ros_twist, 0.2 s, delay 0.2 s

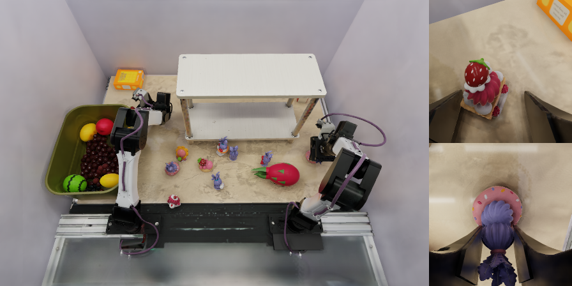R 269 -437 37, 43 1 -90, 0 -100 -1, 39. L 518 368 20, 41 87 -27, 90 -43 -2, 79. Camera -167 9 954, 49 -1 -87, -1 -100 1

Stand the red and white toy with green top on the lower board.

right_twist: {linear: {x: 0.000, y: 0.000, z: 0.000}, angular: {x: 0.00, y: 0.00, z: 0.00}}
right_gripper: {position: 0.072}
left_twist: {linear: {x: 0.000, y: 0.000, z: 0.000}, angular: {x: 0.00, y: 0.00, z: 0.00}}
left_gripper: {position: 0.078}
